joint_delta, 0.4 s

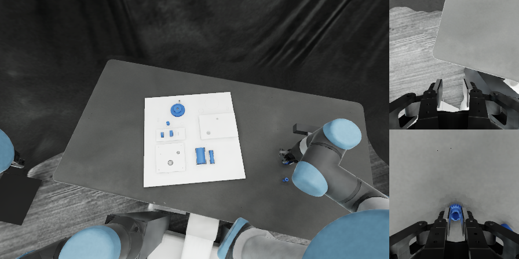R joints -208 -86 142 -146 -90 -28, 371 -293 33, 0 1 -100, -1 -100 -1, 14. L joints -149 -121 125 -95 -90 16, 164 506 268, 0 0 -100, 26 -96 0, 29. Camera 143 26 758, 37 7 -93, 18 -98 0

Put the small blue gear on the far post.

R509437474585499509486 L500500500500500500501
